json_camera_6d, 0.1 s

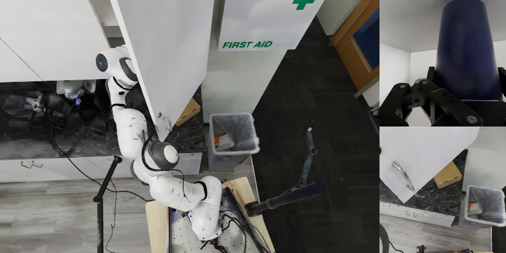R -224 -413 1066, 37 -47 80, -90 -39 19, 78. Camera 1356, 0 -44 -90
{"arm": {"position": [-0.224, -0.413, 1.066], "rotation": [-0.223, 0.791, 0.569, -0.902, -0.389, 0.188], "gripper": 0.078}}

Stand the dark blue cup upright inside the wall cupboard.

{"arm": {"position": [-0.237, -0.409, 1.080], "rotation": [-0.229, 0.813, 0.536, -0.909, -0.375, 0.181], "gripper": 0.037}}
